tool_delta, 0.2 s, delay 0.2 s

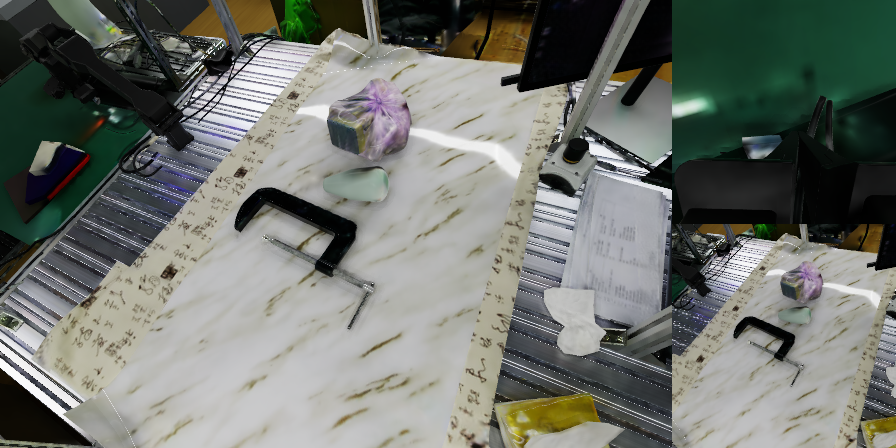R -1058 694 1106, -18 96 23, -72 -29 63, 0. Camera 686, -15 83 53, 98 18 0

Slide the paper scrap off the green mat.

R498497494502502499527
